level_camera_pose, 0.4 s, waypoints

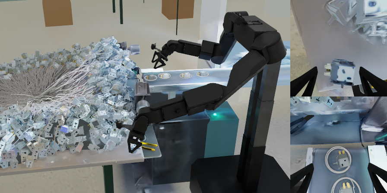R 62 960 2210, -66 75 -7, -12 -1 99, 99. L -60 1001 1356, -32 95 -2, 9 5 99, 74. Camera 1031, 0 48 88, 100 0 0
R515740802434575493488499599099 L485750589468595498509505599074

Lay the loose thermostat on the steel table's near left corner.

R515740803434575493488499599100 L488736591468595498509506599075
